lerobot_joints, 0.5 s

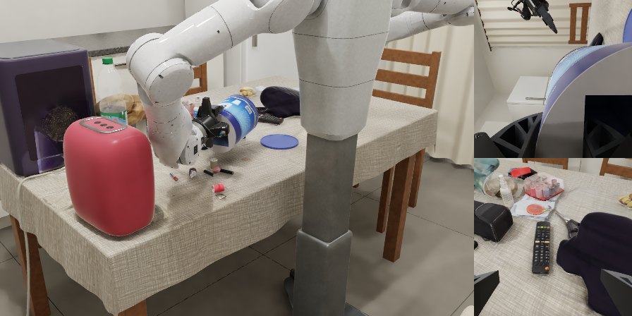R joints 12 28 -36 -112 60 12 24, 362 -406 208, 75 33 -58, 40 -92 -1, 89. L joints 56 -29 2 -90 54 -14 56, 326 79 165, 37 -92 9, 3 -9 -100, 26. Camera -684 958 577, 67 -63 -39, -68 -73 0
{"right_j1.pos": 12.2, "right_j2.pos": 28.4, "right_j3.pos": -35.8, "right_j4.pos": -111.8, "right_j5.pos": 59.6, "right_j6.pos": 12.1, "right_j7.pos": 23.6, "right_grip.pos": 99, "left_j1.pos": 56.2, "left_j2.pos": -28.8, "left_j3.pos": 2.2, "left_j4.pos": -89.6, "left_j5.pos": 53.9, "left_j6.pos": -14.3, "left_j7.pos": 56.5, "left_grip.pos": 29}

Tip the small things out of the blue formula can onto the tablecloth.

{"right_j1.pos": 12.2, "right_j2.pos": 28.4, "right_j3.pos": -35.8, "right_j4.pos": -111.8, "right_j5.pos": 59.6, "right_j6.pos": 12.1, "right_j7.pos": 23.6, "right_grip.pos": 99, "left_j1.pos": 35.4, "left_j2.pos": -22.4, "left_j3.pos": -4.6, "left_j4.pos": -115.2, "left_j5.pos": 36.3, "left_j6.pos": -27.3, "left_j7.pos": -7.7, "left_grip.pos": 0}
